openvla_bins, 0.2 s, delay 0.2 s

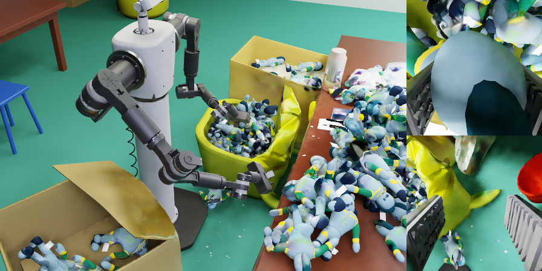R 304 204 1964, 49 12 86, 37 87 -33, 46. L 216 -80 2373, 34 26 90, -90 -18 40, 46. Camera 1767, 0 -83 -56

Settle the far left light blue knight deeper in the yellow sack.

128 128 128 128 128 128 140 128 128 130 128 128 128 0
